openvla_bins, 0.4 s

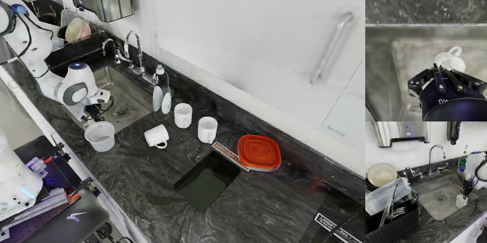R -418 17 1172, -1 70 71, -70 -51 50, 6. Camera 924, 1 -70 -71

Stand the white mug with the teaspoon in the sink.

128 128 127 128 128 128 0
